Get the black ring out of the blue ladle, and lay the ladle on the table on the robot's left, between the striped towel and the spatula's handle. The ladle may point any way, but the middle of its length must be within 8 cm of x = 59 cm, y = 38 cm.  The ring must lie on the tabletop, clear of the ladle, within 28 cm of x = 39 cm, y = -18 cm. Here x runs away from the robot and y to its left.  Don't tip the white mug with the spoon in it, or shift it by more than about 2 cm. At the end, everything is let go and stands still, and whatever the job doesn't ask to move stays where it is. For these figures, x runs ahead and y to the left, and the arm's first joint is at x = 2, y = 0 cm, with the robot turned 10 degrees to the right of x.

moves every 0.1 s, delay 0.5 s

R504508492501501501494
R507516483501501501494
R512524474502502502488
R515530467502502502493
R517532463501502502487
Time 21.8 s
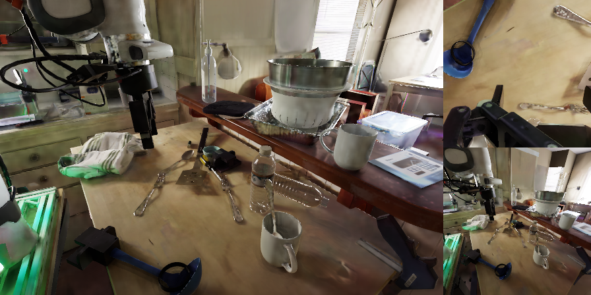C526 R460561371511599492482510598084e341465345

R518532462501501502493
R518532462501501502487
R518532462501501502493
R518531462501501503487
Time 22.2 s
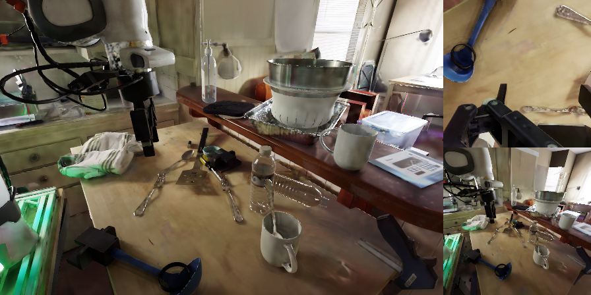C526 R462566367509599494485507599070e344464346

R518531462501501503493
R520530462501501503487
R521529463501501502493
R517520473501500502494
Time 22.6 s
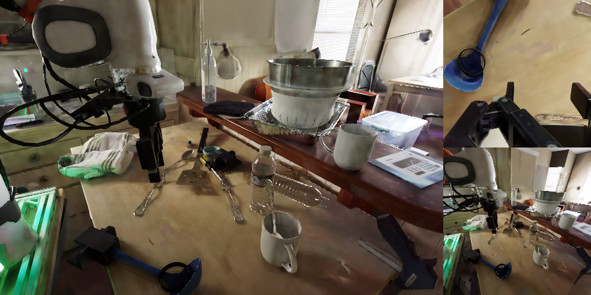C526 R466576357506600496488504599056e353462346

R516519476501500502492
R516517479502500501492
R516516479502501501494
R513512483
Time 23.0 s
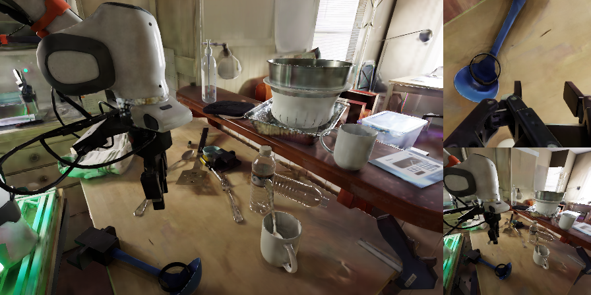C526 R470586346503600497490503599042e364461347

R512511484501500500494
R511509486501500500494
R510508487502500500493
R509507488
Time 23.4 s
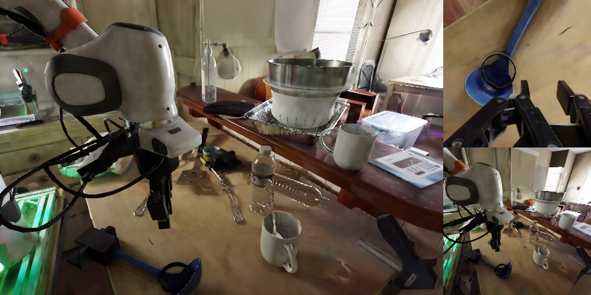C526 R472591341501600498491502600034e372461347

R509506488
R509506488
R509506489501500500500
R508505489
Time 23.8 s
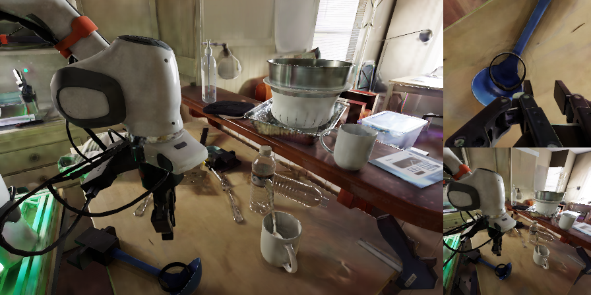C526 R474594338500600499491501600028e376461348

R507503491
R506502493
R506500495
R505499496
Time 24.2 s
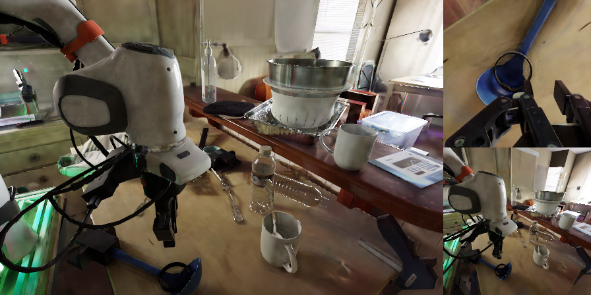C526 R475596336500600499491501600027e379462348

R505499496
R505499496
R504499496
R503500497
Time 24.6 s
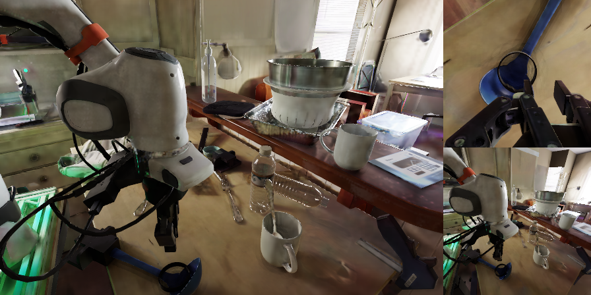C526 R476597335499600499492501600027e381462348

R501500498
hold
hold
hold
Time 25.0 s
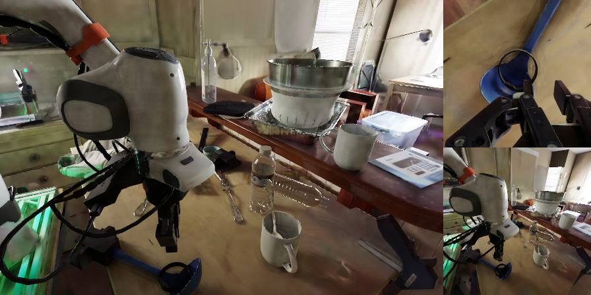C526 R476597334500600500491500600027e381462348

R498510502
R497520504500498500500
R496529504
R495532505
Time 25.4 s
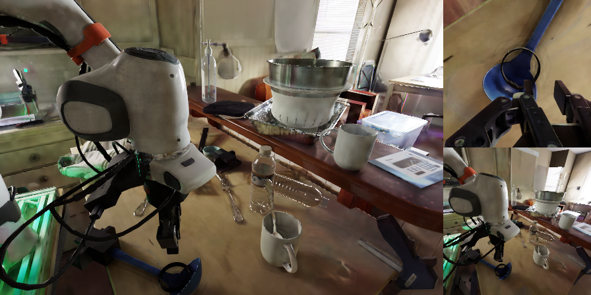C526 R477597333500600500491500600027e383462348

R495530505500498501500
R496521506
R497517507
R497513508
R498512508
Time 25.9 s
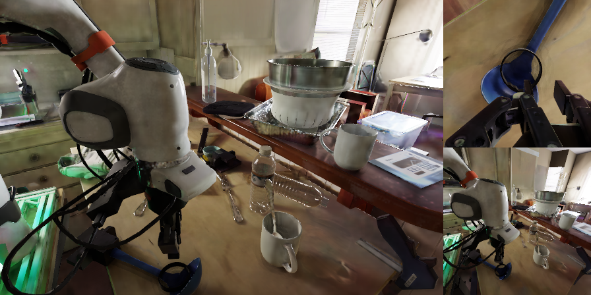C526 R477602333500600500490500600027e386463349

R497511507
R497511507
R497511507
R497511508
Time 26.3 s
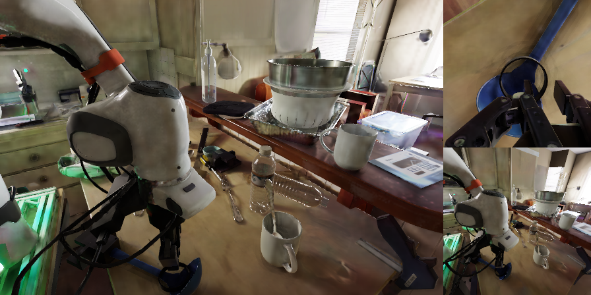C526 R476608333499600500489500599027e391464349

R497508508
R497505507
R497502507
R497500507
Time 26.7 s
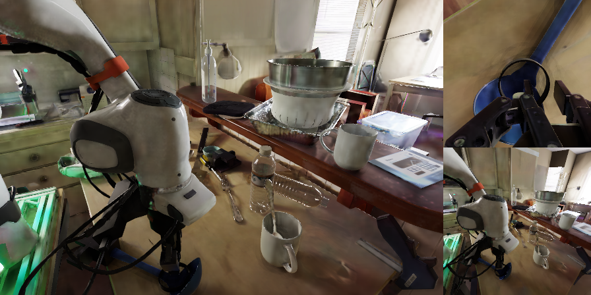C526 R476611333499600500489500599027e394465350

R497500507
R497500507
R497500507
R497500505
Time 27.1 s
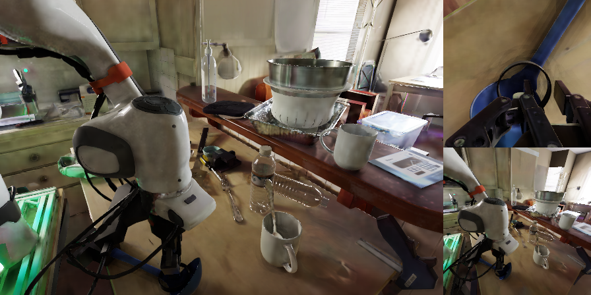C526 R476613333499600500489500599027e396466350

R498499504
R499498502
R499498501
R499497500
R499497500
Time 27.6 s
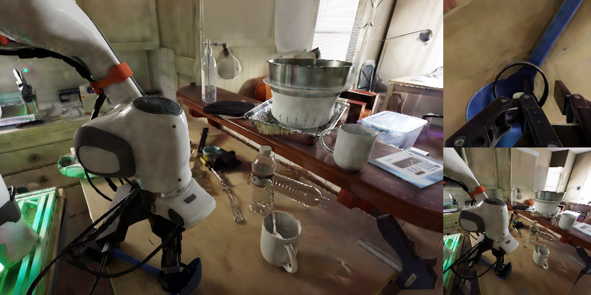C526 R476614334499600500488500599027e396466350

R499498500
hold
hold
hold
hold
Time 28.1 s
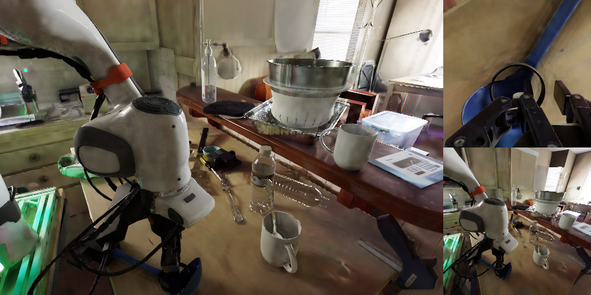C526 R476614335499600500488500599027e395466351

hold
R500500499500500500472
R500500499500500500472
R500500499500500500475
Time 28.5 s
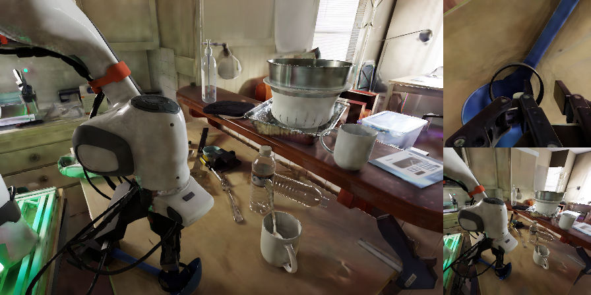C526 R476613335500600500488500599027e395466350

R500500499500500500484
R500500499500500500492
hold
hold
hold
